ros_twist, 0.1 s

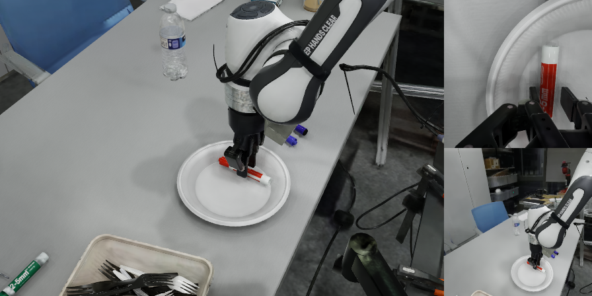R 547 -6 27, -2 3 -100, 10 99 3, 32. Camera 309 618 732, 30 -65 -70, -91 -42 0

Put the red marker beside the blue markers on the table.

twist: {linear: {x: 0.001, y: -0.004, z: 0.000}, angular: {x: 0.00, y: 0.00, z: 0.00}}
gripper: {position: 0.032}
